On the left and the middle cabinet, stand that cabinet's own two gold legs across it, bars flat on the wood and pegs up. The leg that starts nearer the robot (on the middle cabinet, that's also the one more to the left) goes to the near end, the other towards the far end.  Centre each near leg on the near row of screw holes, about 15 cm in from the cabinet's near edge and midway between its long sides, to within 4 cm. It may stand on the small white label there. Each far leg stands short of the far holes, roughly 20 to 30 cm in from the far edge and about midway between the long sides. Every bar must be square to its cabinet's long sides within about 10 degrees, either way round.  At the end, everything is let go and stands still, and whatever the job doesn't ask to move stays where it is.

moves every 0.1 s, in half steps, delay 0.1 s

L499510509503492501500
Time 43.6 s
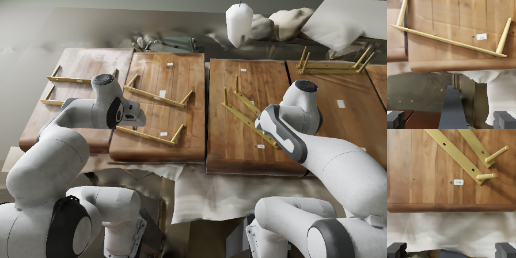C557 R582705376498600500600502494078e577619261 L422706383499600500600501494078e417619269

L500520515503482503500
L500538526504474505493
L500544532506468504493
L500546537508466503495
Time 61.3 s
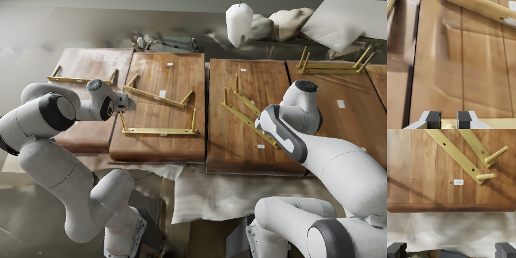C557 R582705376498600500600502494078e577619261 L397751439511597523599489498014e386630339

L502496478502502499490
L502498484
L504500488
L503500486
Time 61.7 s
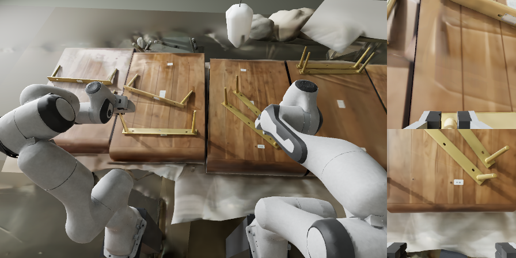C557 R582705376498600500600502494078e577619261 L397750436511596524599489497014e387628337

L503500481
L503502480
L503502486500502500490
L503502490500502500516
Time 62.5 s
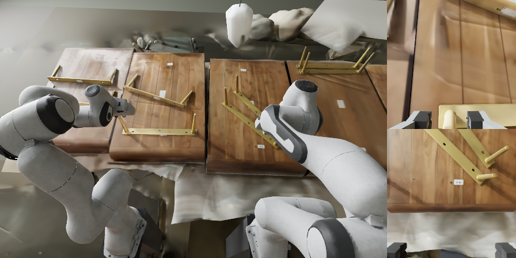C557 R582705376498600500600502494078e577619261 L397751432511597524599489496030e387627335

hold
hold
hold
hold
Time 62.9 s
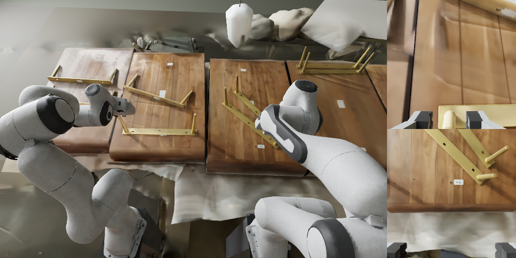C557 R582705376498600500600502494078e577619261 L397750432511597523599489496029e389626334

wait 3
L497474493
L495448487
L501434497501490504500
L515440516501480504500
L537474543504470505500
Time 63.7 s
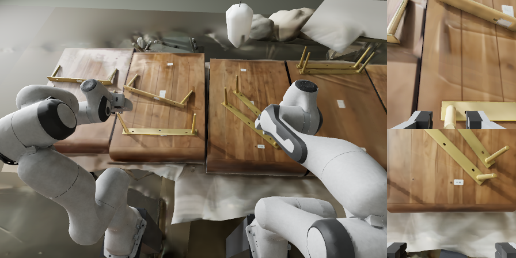C557 R582705376498600500600502494078e577619261 L397740432509596525600490501029e393623330

L537500556502466506500
L525514542502478506500
L522514543501480504500
L516510550502470506500
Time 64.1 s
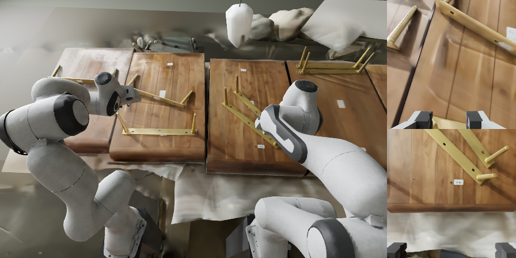C557 R582705376498600500600502494078e577619261 L404739441502596527598493520029e399623336

L526510543502478506500
L531510546502478506500
L519508548505470507500
L520510544502478506500
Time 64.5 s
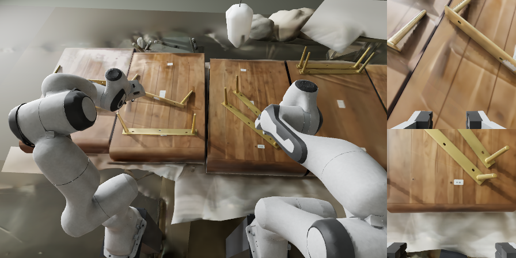C557 R582705376498600500600502494078e577619261 L409740450493596528592495538029e401626342

L533514545502478506506
L521510548504470505506
L519508542503480507500
L533512545500478506500
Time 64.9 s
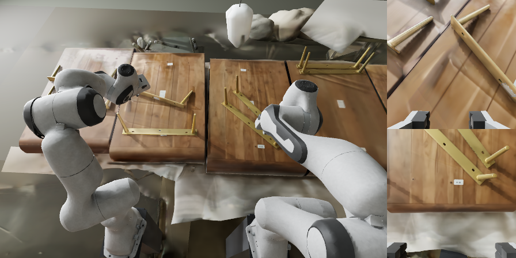C557 R582705376498600500600502494078e577619261 L414742459485595528584497554034e405630350

L522508549504468505500
L520508544504480505500
L530512544502480506500
L524510549502470506500
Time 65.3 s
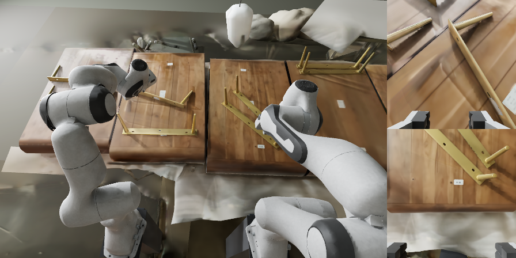C557 R582705376498600500600502494078e577619261 L420744467478594526574499567034e410636357

L522508545503478507500
L531512546503478507500
L523512547504470505500
L519506546502478506500
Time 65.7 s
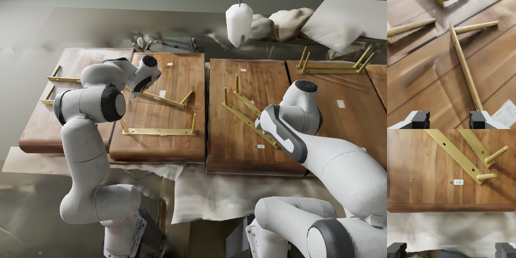C557 R582705376498600500600502494078e577619261 L425745476470593523560500580034e415642363

L525522535501484504505
L512528525501482504505
L510530530501482504500
L517526527501486504500
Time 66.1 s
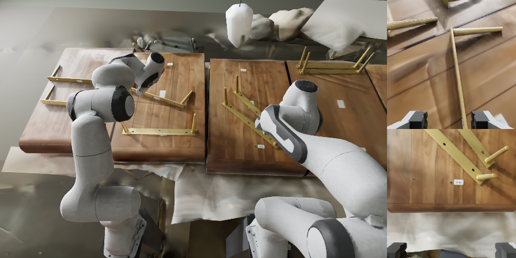C557 R582705376498600500600502494078e577619261 L429751483464592518547501588038e420650370

L510512515501492504500
L501510508
L499514507503496501500
L505518507503494501500
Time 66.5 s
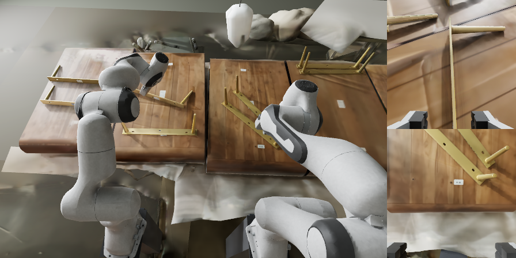C557 R582705376498600500600502494078e577619261 L430753485463591517543501590038e422655372

L506518509
L506514509501496502500
L501514508
L502512506501496502500
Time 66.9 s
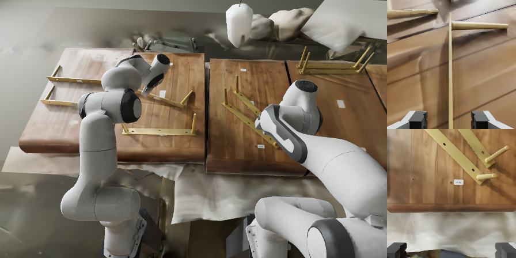C557 R582705376498600500600502494078e577619261 L431756486462591516540500592038e423658374

L501506504
hold
hold
hold
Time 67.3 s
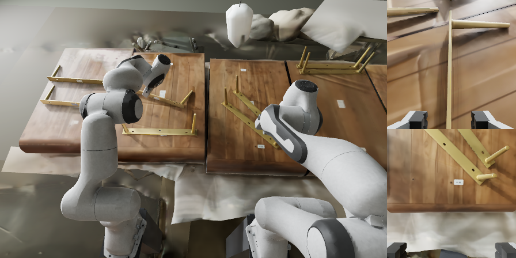C557 R582705376498600500600502494078e577619261 L431757487461591516539500592038e424659374

hold
hold
hold
hold
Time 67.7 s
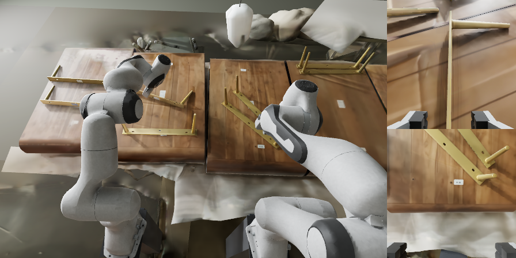C557 R582705376498600500600502494078e577619261 L432757487461591516539500592038e424660375

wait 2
L496522501
L493542503500502500500
L493554503
L494542502
L499526503
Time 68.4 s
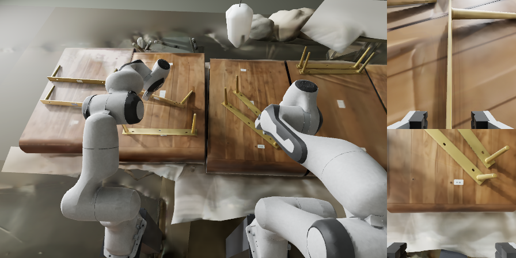C557 R582705376498600500600502494078e577619261 L430766487461591516540500592038e424664377

L499520503
L498518501
L498516501
L500512500
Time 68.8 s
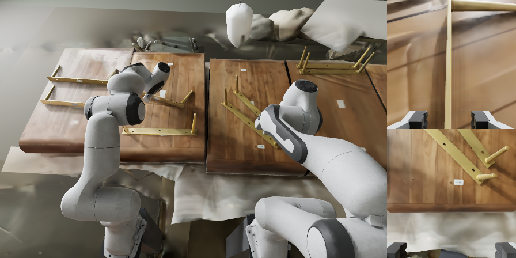C557 R582705376498600500600502494078e577619261 L430770487461591516540500592038e424667378

L501514502
L500514500
L498514501
L498510501
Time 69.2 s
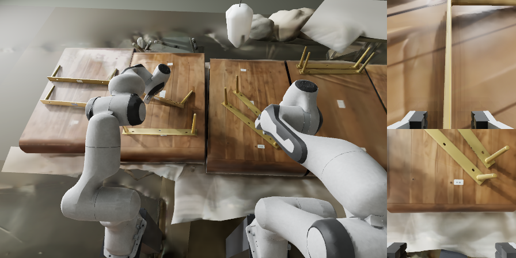C557 R582705376498600500600502494078e577619261 L430773487461591516540500592038e424668378

L501504502503502501461
L501498502503502501461
L499498498500500500476
L499498498500500500495
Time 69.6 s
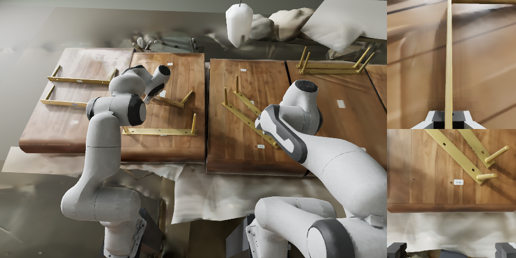C557 R582705376498600500600502494078e577619261 L430774487461590518540500592005e424669378

L499498498500500500495
L499498498500500500495
hold
hold
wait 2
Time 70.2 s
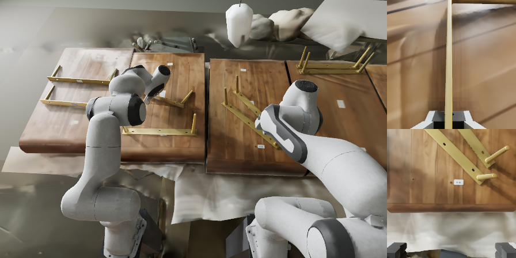C557 R582705376498600500600502494078e577619261 L430774487461590518540499592005e424669378

hold
hold
L500470500
L500440500
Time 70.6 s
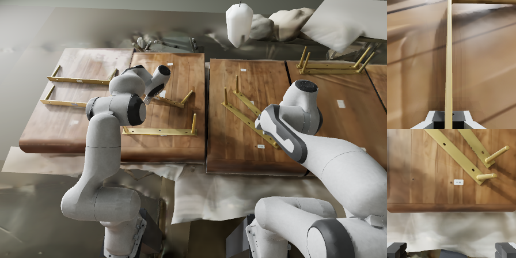C557 R582705376498600500600502494078e577619261 L430773487461590518540500592005e424667377

L504416505500508500495
L509412512502516499495
L514452514501528497495
L516488513501536497495
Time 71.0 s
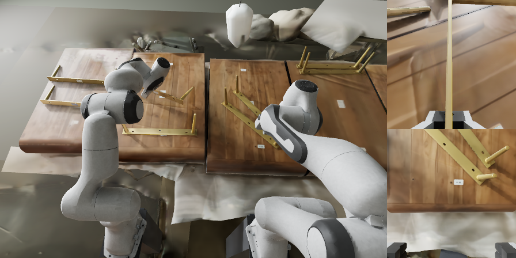C557 R582705376498600500600502494078e577619261 L431759487462590520548501588005e424660375

L518504519503540497495
L516498519504538499495
L520488522504538499495
L519488520504538499495
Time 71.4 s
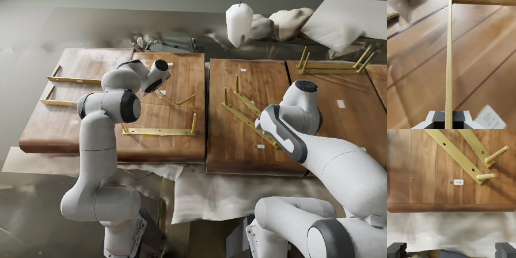C557 R582705376498600500600502494078e577619261 L434760490470591530571500571005e421659374

L520492518503538497495
L516494519503538497495
L516494519503538497495
L519494520504538499495
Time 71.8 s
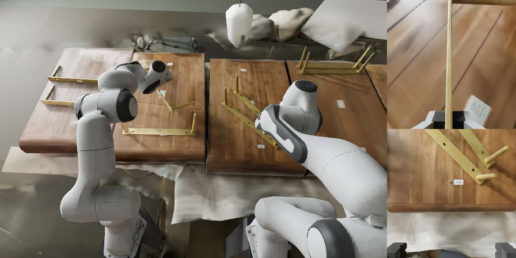C557 R582705376498600500600502494078e577619261 L438759492480591537588500548005e418660375

L521492520506538498495
L521492520503538497495
L519492520503540497495
L515494522503538497495
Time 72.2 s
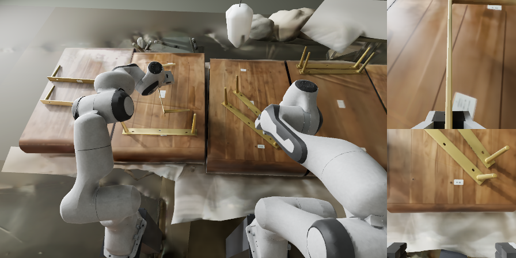C557 R582705376498600500600502494078e577619261 L442760494491590542598500521005e414662376

L518494523505538496495
L521498520502538495495
L522498522502538495495
L517498521503538497495
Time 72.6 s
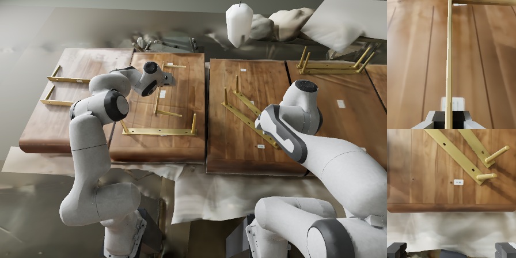C557 R582705376498600500600502494078e577619261 L446761497504590543600499492005e409667377

L518500523503536497495
L519502520502536495495
L520504522502538495495
L517504521503538497495
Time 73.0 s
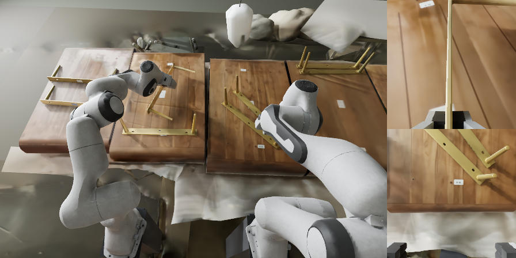C557 R582705376498600500600502494078e577619261 L450763499517590540593499464005e404674379

L517504521501536497495
L519502520501536497495
L519502520502536495495
L515502522502536495495
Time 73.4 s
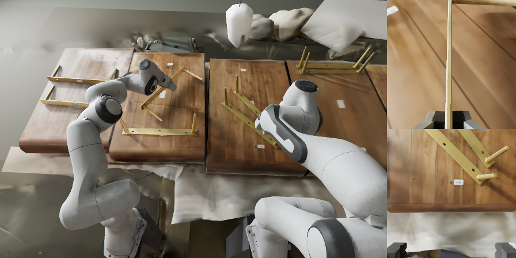C557 R582705376498600500600502494078e577619261 L453765501528590534579499439005e402683380

L514502520502538495495
L517498521501538497495
L517496521501534497495
L517496521501534497495
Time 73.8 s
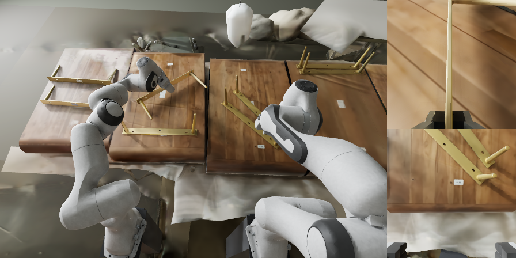C557 R582705376498600500600502494078e577619261 L457767504538590524555499417005e405693382

L509506518500522496495
L503514512500508496495
L499514509501502497495
L500504506
